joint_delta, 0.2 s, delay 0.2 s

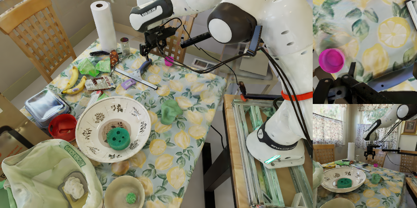R joints -29 45 -18 -84 14 118 2, 495 -457 107, -12 10 -99, 80 60 -4, 88. Camera 423 351 812, 4 -58 -82, -100 -8 0

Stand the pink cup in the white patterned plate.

R443523509524514490441499
